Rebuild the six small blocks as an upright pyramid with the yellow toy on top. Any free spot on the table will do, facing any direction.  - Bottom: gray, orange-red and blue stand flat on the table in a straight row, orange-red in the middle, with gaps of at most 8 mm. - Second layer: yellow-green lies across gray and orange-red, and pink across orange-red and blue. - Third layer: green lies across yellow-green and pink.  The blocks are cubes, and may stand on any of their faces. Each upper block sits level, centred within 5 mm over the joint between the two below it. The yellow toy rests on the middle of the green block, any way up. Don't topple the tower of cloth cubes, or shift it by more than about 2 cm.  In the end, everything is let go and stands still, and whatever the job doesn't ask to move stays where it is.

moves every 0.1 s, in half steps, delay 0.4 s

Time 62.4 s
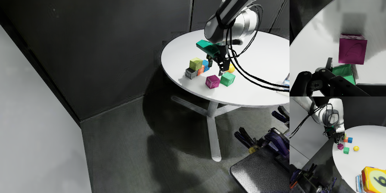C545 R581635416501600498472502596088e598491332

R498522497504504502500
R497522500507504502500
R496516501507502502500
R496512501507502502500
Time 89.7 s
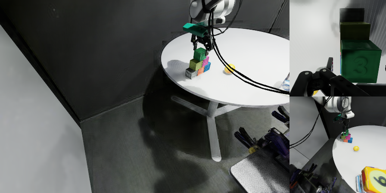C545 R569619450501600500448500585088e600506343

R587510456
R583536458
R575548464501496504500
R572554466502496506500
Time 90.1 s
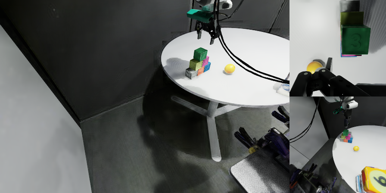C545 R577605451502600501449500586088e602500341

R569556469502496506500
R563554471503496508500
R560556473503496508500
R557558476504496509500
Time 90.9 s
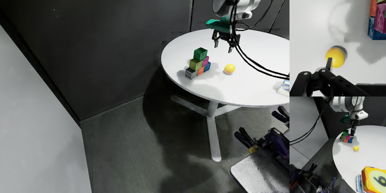C545 R601621445504600498449504586088e608497342

R533546488506498508500
R517530490506498508500
R507526492506498508500
R500524493506496508500
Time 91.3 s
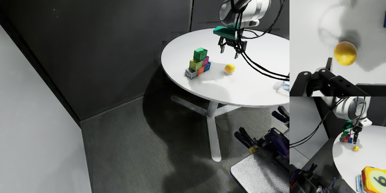C545 R611630443504600498449504586088e611499344

R498526494506496508500
R500526493505498506500
R501524494505498506500
R499522496505498506500
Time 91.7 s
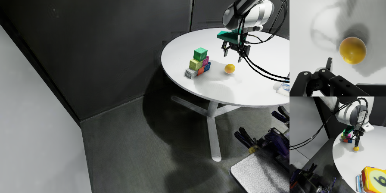C545 R615634442503600498449504586088e612501346

R500522497506498508500
R499520498506498508500
R497516500506498508500
R494510499506498508500
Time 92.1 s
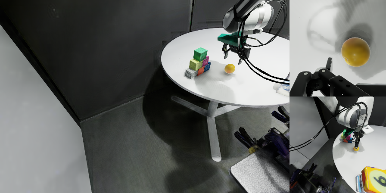C545 R616638441504600497448504586088e613502347

R493506500506498508500
R491502502506498508500
R491502502506498508500
R490502500506498508500
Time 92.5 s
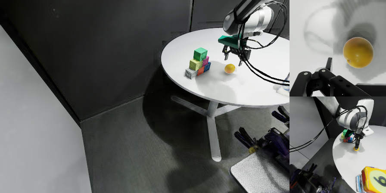C545 R617640441503600497448504586088e613503347

R495502496504500505500
R498500494
R498496494
R498494494
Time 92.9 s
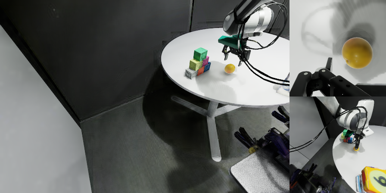C545 R616640442502600499448502585088e614504347

R496494495
R499492496
R499492496
R500494497
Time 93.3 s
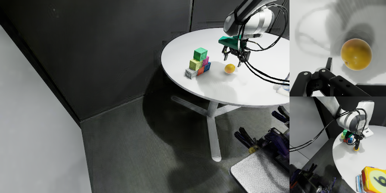C545 R616641442501600500448500585088e614504348

R500496497
hold
hold
hold
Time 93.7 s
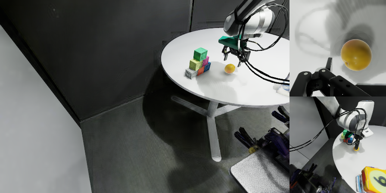C545 R616640441500600500448500585088e614503347

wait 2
R501520502
R502534503
R504546505
R504552509
R506550515
R505546521
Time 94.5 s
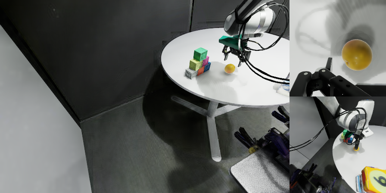C545 R616640440500600500448500586088e614503347

R503534525
R502532526
R500532527
R500534527
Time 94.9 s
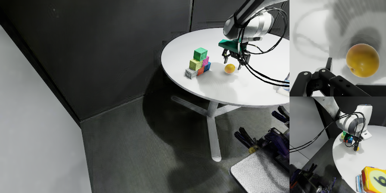C545 R617645438501600498448502585088e614505348

R500538527
R502532526
R502528526
R501522524
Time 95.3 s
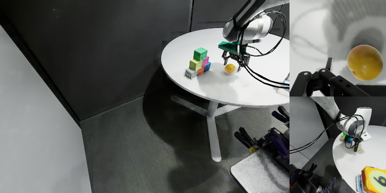C545 R617647438501600498448502585088e614507349

R499518526
R499518526504498502460
R501518524504500502460
R501518522503500500460
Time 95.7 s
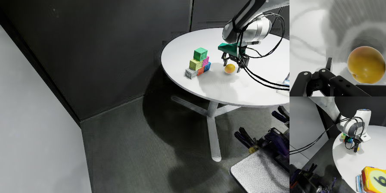C545 R617649439501600498448502585088e614508349

R502514516503500500460
R500508510500500500460
R500506503500500500460
R499504498500500500460
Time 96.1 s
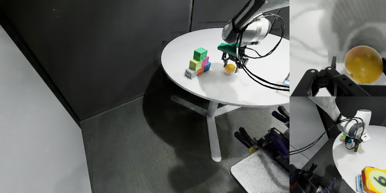C545 R617651441500600499448501585065e614509350

R500504493498500501460
R500504493
R500504493
R500504493
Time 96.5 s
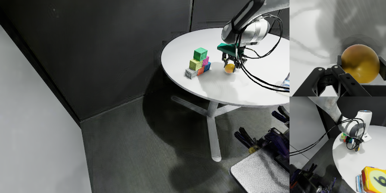C545 R617651443500600500448500585060e615510351

R500504493
R500504493
R500504493
R500504493
R500504493
R500504493
R500504493
R500504493
R500504493
R500474493
R498444494
R492400493
R488356494
R478326487
R484356475495500496490
R480356463494500495490
R467366459492502493490
R451362461492504493490
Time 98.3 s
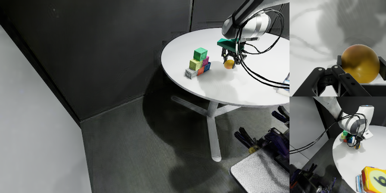C545 R614640447498600503448497585060e615506349

R428364466492506493490
R411370471492506493490
R411394477492506493490
R418418483494506492490
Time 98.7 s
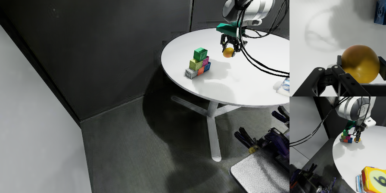C545 R608622448497600503446496584060e613497343

R427436489494506492490
R460456490494506492490
R461458494496506491490
R454460499496506491490
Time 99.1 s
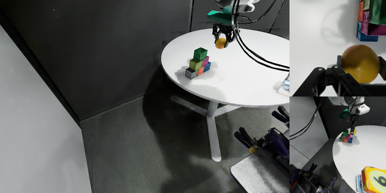C545 R591608447496600502446496584060e609492339

R438458501496506491490
R453464500496506491490
R453486500496506491490
R461504501496506491490
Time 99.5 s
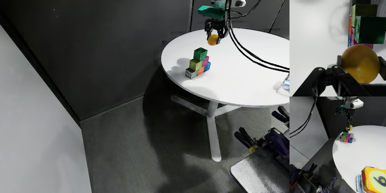C545 R581603448496600502446497584060e606492338

R464514502496506491490
R476512501497506492490
R492514499498506491490
R502512496498506491490
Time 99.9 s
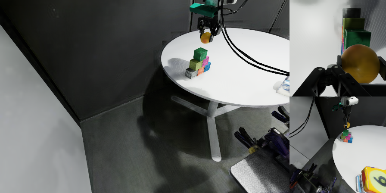C545 R571601448496600501446497584060e603495338

R508508497498506491490
R508506497500506493490
R509504498500506493490
R507502500501506494490
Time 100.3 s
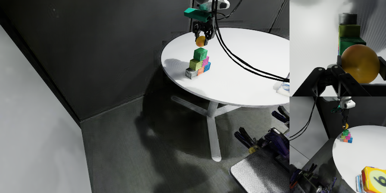C545 R567606449497600500446498584060e601499340

R507500500501506494490
R506500501501506494490
R506498501502506496490
R505496504502506496490
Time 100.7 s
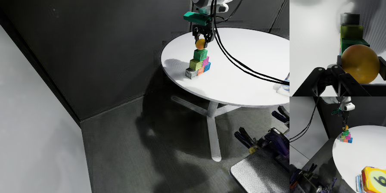C545 R567609448498600499446500584060e601501341

R504492502502506496490
R504488502502506496490
R504488502502506496490
R504488502502506496490
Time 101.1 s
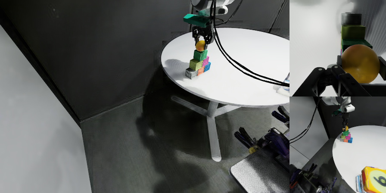C545 R568611448498600499446500584060e600502341

R504488502502506496490
R506490501502504496490
R504490499
R503492498
R502494496
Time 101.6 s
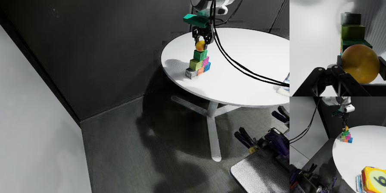C545 R568611449499600499447500585060e600502341

R501494494
R501494494
R501494494
R502494496
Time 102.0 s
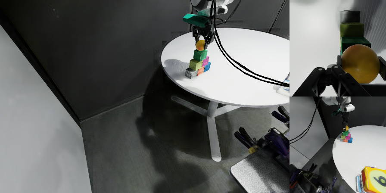C545 R568610449500600500448500585060e600502341

R502496496
R504498495
R502500493
R502502493
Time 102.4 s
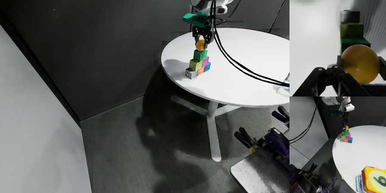C545 R568610449500600500448500585060e600502341

R502502493
R504502495
R502500496
hold
hold
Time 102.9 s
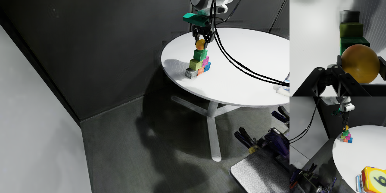C545 R568610449500600500448500585060e600502341

hold
hold
hold
hold
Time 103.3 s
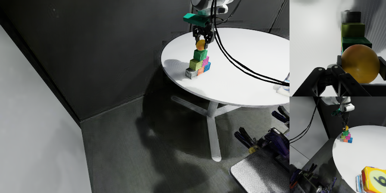C545 R568610448500600500448500585060e600501341

R501500502500500500528
R501500502500500500528
R500500503500500500528
R500500503500500500521
R500500503500500500512
hold
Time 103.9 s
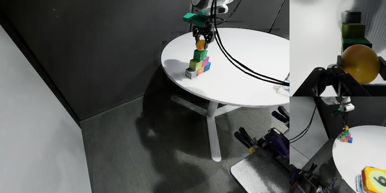C545 R568610448500600500448500585067e600501340

hold
hold
hold
hold
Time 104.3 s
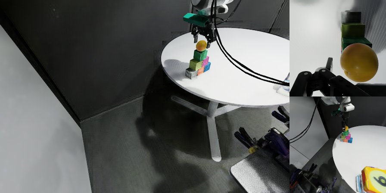C545 R568610448500600500448500585088e600501340

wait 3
R500476503
R500450503
R500412500
R502384493
R503370490
R503370488
R503412488
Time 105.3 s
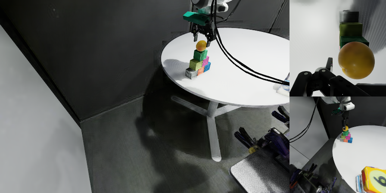C545 R568605450500600501448499585088e601499340

R503454488
R502490489
R503508490496502495500
R501512492
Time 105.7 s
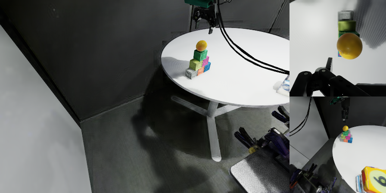C545 R568586450499600501447498585088e603493337

R501510492
R501510494
R502506499
hold
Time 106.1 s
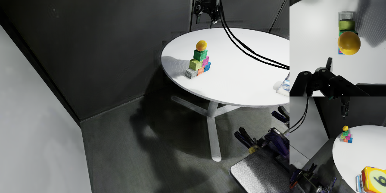C545 R568583449499600501447499585088e604492336

hold
hold
hold
R497498502
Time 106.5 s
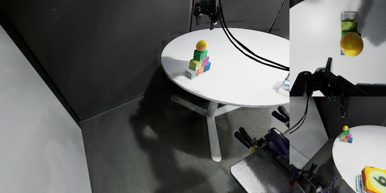C545 R568585448500600500448500585088e603492336

R497498502
hold
hold
hold
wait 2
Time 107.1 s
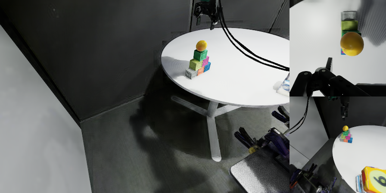C545 R568585448501600500448500585088e603492336

hold
hold
hold
hold
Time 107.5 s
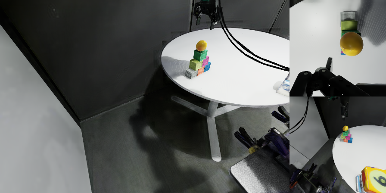C545 R568585449501600500448500585088e603492336

hold
hold
hold
hold
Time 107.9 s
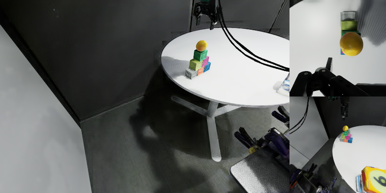C545 R568585449501600500448500585088e603492336

hold
hold
hold
hold
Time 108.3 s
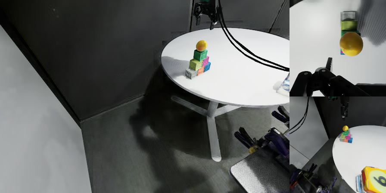C545 R568585449501600500448500585088e603492336

done
